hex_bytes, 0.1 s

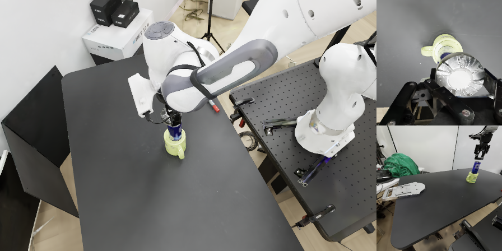R -58 668 453, 0 100 1, -34 -1 94, 72. Camera 894, 0 85 53, 100 0 0

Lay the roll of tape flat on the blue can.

7FE7FD80E800800800A1F
